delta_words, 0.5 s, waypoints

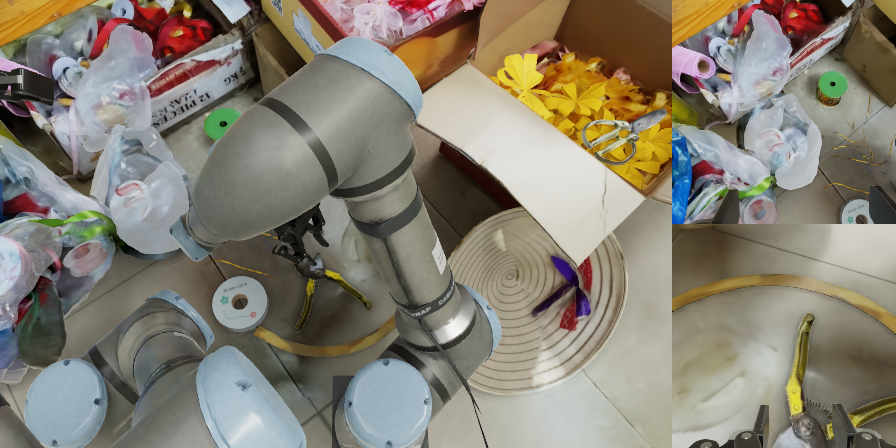R -63 1095 475, 50 82 -29, -51 0 -86, 48. L -445 602 493, 1 89 45, 100 -1 -2, 88. Camera 1198, -2 90 44, 100 2 0

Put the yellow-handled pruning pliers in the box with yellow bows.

R right 37 down 84 near 17 tipaway 0 open 1
